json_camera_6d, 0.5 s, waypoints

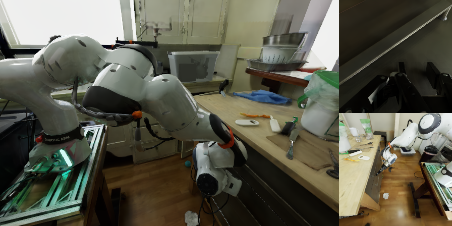R 291 299 722, 50 21 84, -24 -90 37, 36. Camera 317, 2 -90 -44
{"arm": {"position": [0.291, 0.299, 0.722], "rotation": [-0.831, 0.386, 0.399, -0.238, -0.897, 0.372], "gripper": 0.036}}

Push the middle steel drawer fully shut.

{"arm": {"position": [0.245, 0.288, 0.699], "rotation": [-0.840, 0.386, 0.381, -0.240, -0.895, 0.377], "gripper": 0.076}}
